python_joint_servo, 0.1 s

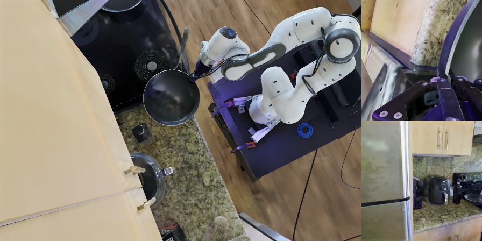R joints -3 -42 -62 -166 -16 153 26, 287 -268 69, 48 10 -87, 84 24 49, 5. Camera 540 116 1469, -8 -17 -98, -90 44 0
arm.servo_j([-0.051, -0.725, -1.078, -2.900, -0.286, 2.673, 0.453])
arm.gripper.move(0.005)

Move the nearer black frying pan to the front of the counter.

arm.servo_j([0.061, -0.827, -1.178, -2.867, -0.279, 2.495, 0.232])
arm.gripper.move(0.000)
